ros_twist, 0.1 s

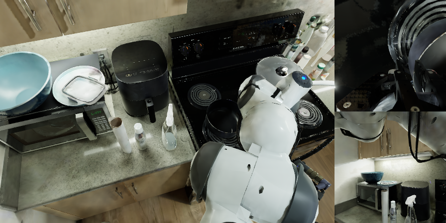R 407 -567 176, 16 0 -99, 49 87 8, 23. Camera 146 -1 1007, 48 -23 -84, -43 -90 0

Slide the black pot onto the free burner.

twist: {linear: {x: 0.052, y: 0.004, z: -0.002}, angular: {x: -0.06, y: 0.00, z: -0.02}}
gripper: {position: 0.050}
